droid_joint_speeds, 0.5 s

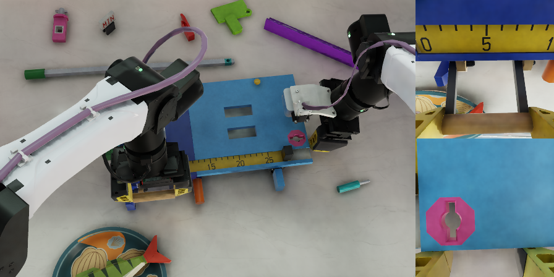R joints 3 120 88 -59 -24 -94, 388 -223 36, -3 41 -91, 99 10 1, 50. L joints -40 119 97 -77 11 -45, 258 50 76, -24 -4 -97, 11 -99 1, 65. Camera 3 2 859, 40 -5 -91, -3 -100 4

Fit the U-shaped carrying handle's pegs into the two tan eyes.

[-0.12, -0.02, 0.17, -0.25, 0.01, -0.12, 0.47, -0.18, -0.33, -0.48, 0.47, -0.33, -0.22, 0.32]
